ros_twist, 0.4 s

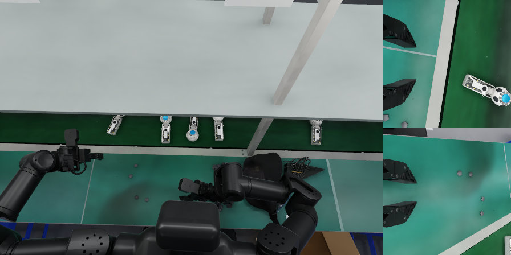R 246 32 59, 9 52 -85, 98 -18 -1, 38. L 377 474 103, 25 5 -97, 17 -98 0, 66. Camera 38 -19 1224, 42 2 -91, 5 -100 0

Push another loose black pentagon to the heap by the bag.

right_twist: {linear: {x: -0.044, y: 0.261, z: -0.002}, angular: {x: 0.25, y: -0.05, z: 0.21}}
right_gripper: {position: 0.038}
left_twist: {linear: {x: 0.000, y: 0.000, z: 0.000}, angular: {x: 0.00, y: 0.00, z: 0.00}}
left_gripper: {position: 0.066}
